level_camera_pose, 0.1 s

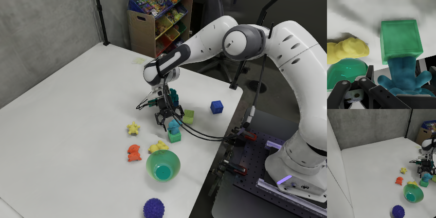R 52 817 593, 32 62 -71, 93 -10 34, 83. Camera 892, 0 75 66, 100 0 0
R513704398532562429593490534083

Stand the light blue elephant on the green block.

R513704398533562429593490535087
